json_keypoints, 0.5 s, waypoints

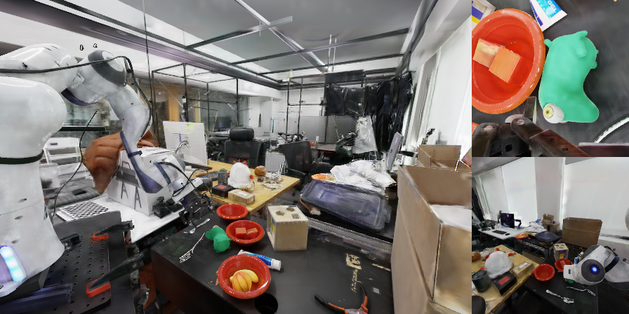R 503 131 108, 38 -52 -77, -90 0 -44, 87. Camera 179 -564 558, 56 80 -20, 82 -57 0
{"arm": {"points": [457.8, 192.5, 200.2, 551.6, 130.5, 132.0, 455.3, 130.6, 84.2]}}

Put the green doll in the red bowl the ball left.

{"arm": {"points": [468.5, 207.0, 183.1, 564.6, 145.7, 117.5, 468.2, 140.0, 70.0]}}
